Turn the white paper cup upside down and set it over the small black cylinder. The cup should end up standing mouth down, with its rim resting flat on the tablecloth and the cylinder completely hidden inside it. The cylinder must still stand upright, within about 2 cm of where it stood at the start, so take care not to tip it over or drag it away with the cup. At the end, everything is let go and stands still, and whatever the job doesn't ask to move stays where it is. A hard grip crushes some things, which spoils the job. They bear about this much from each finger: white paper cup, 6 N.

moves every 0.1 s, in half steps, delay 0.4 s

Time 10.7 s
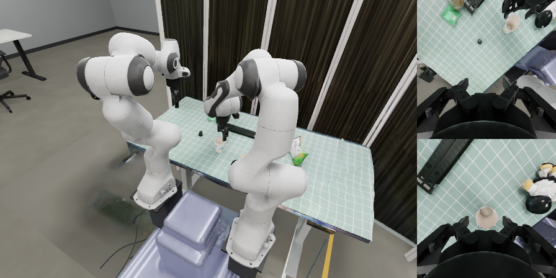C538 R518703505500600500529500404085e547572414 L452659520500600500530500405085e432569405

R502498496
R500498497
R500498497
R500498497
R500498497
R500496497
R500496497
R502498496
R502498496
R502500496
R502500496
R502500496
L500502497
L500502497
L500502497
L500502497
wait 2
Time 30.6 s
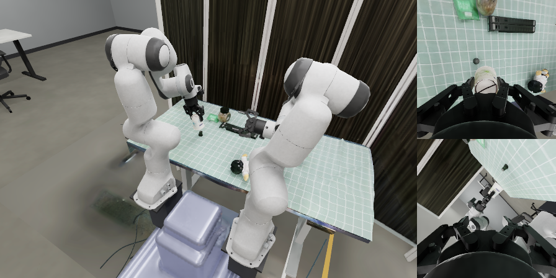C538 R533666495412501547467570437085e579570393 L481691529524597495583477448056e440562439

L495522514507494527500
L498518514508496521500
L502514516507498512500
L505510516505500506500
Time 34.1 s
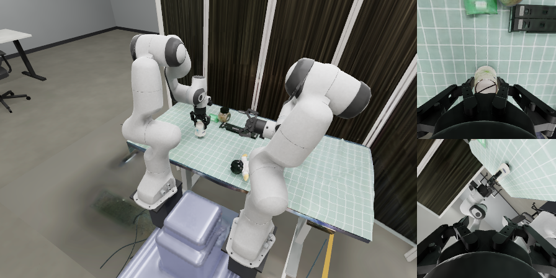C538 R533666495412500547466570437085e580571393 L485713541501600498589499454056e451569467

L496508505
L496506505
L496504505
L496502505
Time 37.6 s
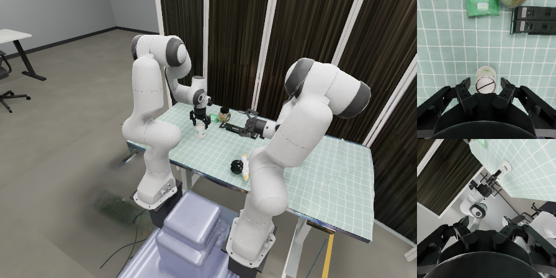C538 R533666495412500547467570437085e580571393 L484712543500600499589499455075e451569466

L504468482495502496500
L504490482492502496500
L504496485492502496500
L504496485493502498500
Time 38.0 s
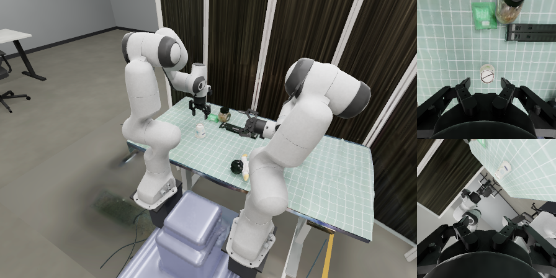C538 R533666495412500547467570437085e580571393 L484694544499600501589501455075e447565455

L503496490
L502494493
L503492498
L502492499
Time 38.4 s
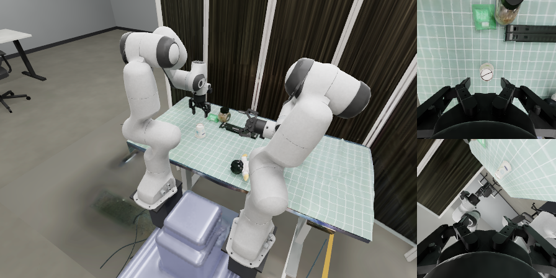C538 R533666495412500547467570437085e580571393 L484692543500600500589500455075e447564452

L503494500
L501496502
hold
hold
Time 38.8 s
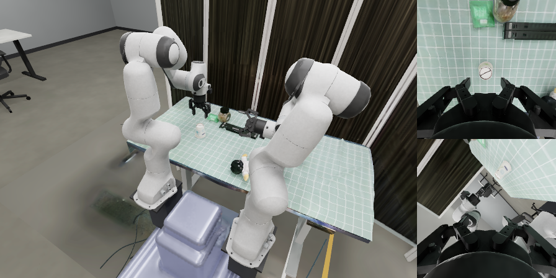C538 R533666495412500547467570437085e580571393 L484692542500600498589499455075e447564452

hold
hold
hold
hold
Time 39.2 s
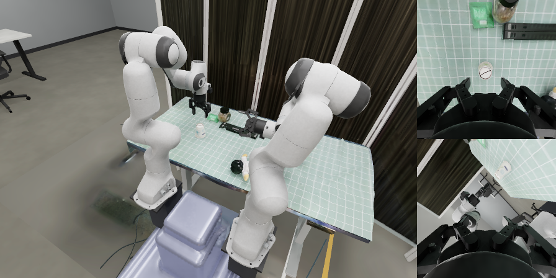C538 R533666495412500547467570437085e580571393 L485692542500600498589499454075e446564451

hold
hold
hold
hold
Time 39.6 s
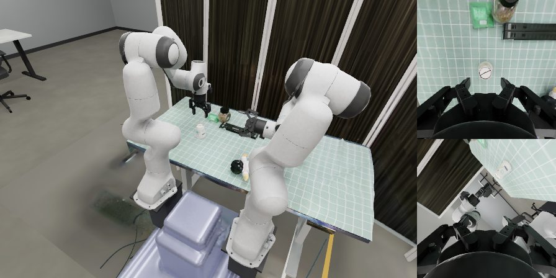C538 R533666495412500547467570437085e580571393 L485692542500600498589499454075e446564451

hold
hold
hold
hold
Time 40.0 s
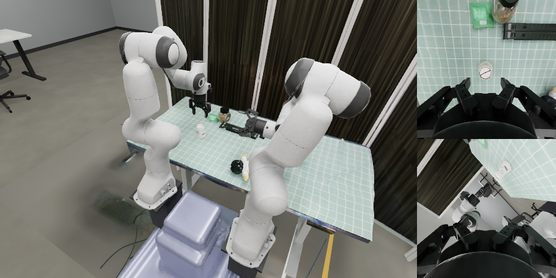C538 R533666495412500547467570437085e580571393 L485692542500600499589499454075e446564451

done
